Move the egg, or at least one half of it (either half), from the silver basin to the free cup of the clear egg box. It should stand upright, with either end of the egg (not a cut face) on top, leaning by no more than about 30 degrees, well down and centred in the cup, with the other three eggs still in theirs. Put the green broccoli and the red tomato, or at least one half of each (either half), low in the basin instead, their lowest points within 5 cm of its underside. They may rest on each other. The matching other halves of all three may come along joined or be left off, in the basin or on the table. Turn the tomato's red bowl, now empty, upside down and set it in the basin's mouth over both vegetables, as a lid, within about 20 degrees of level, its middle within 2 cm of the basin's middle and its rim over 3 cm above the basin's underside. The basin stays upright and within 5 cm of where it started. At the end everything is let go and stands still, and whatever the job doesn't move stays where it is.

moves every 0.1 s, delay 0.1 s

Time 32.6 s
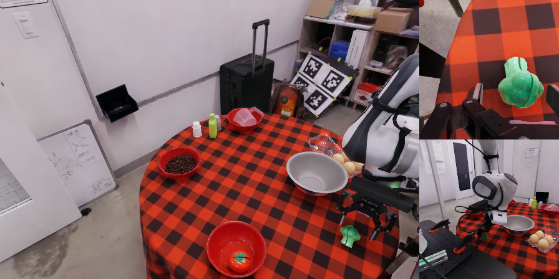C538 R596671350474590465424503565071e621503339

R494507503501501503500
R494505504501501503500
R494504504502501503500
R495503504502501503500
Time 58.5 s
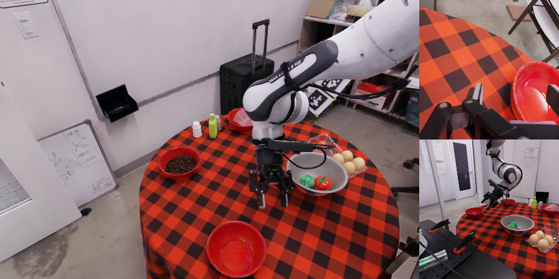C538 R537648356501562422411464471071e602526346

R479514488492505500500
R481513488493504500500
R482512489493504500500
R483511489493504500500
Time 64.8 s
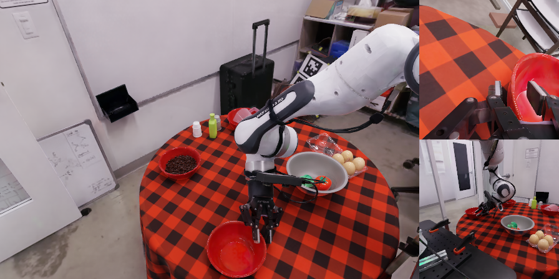C538 R529666342495553415409462481031e596541348

R501499499
R501499499
R502499499
R502499499
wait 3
R501500500500500499468
R501500501500500499468
R500500501500500500472
R500500501500500500481
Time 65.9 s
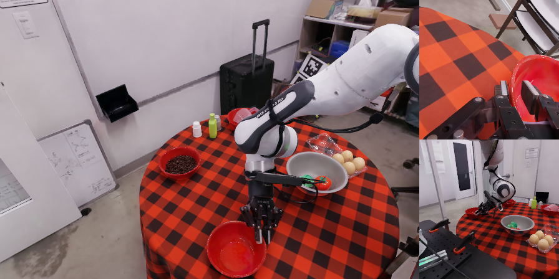C538 R529666342496553415409462481014e596541348

R500501501500500500491
R500501501500500500492
R500489501501500499492
R500478501501500499492
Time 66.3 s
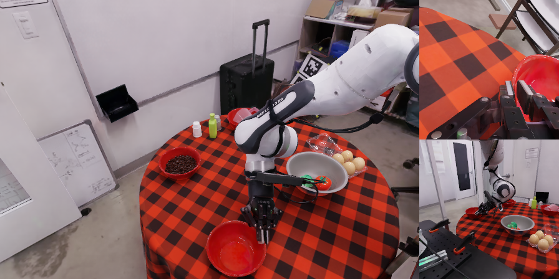C538 R529666342495553415409462481008e596541348

R504468505508500496492
R509460508515500492492
R516456510521500489492
R523457510526499487492
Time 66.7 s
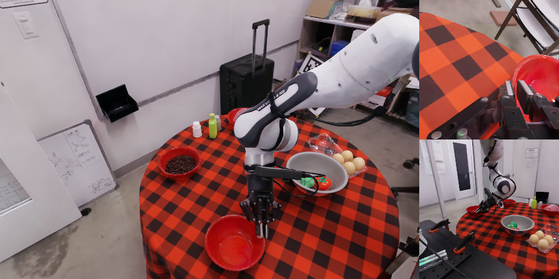C538 R529661344496555417408464481008e596537347

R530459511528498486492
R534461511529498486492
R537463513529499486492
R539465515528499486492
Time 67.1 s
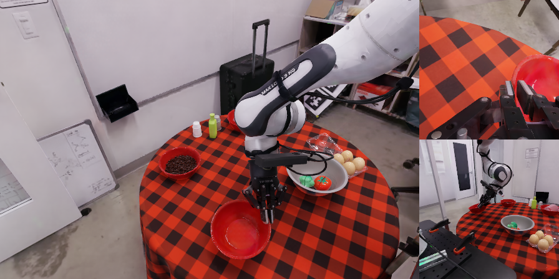C538 R533650349505574433405484474008e597518337

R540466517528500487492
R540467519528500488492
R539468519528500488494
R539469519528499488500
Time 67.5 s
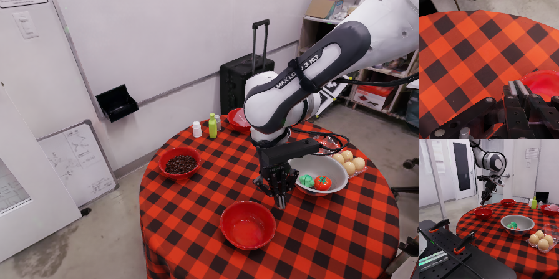C538 R543641356517587454404504472000e599504326

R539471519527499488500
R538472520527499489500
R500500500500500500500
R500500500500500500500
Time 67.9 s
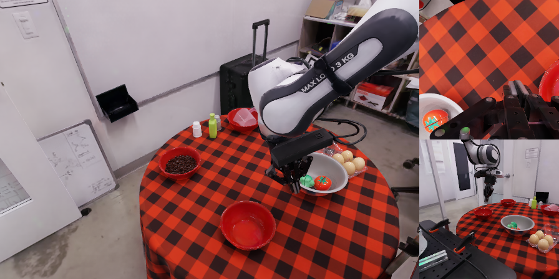C538 R552635362529592475406523474000e602497318

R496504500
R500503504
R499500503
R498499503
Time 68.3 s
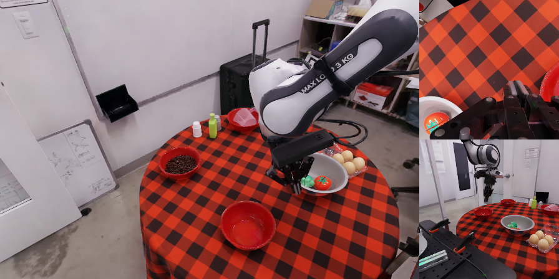C538 R553635361529592474406523475000e602497317

R498499502
R498499502
R498499502
R498500501
R499500501
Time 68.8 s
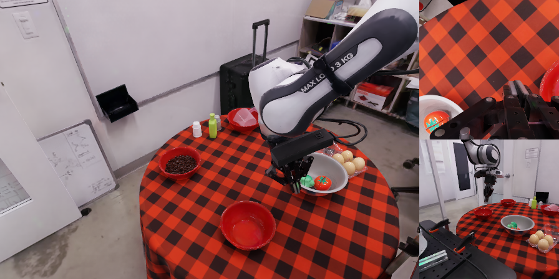C538 R552635362529592474406523475000e602497317

hold
hold
hold
hold
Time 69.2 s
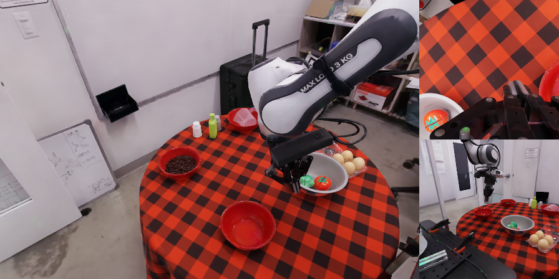C538 R552635362529592474406522474000e601497317

R500501500500500500532
R500500500500500500532
R499500500500500500528
R499500500500500500520
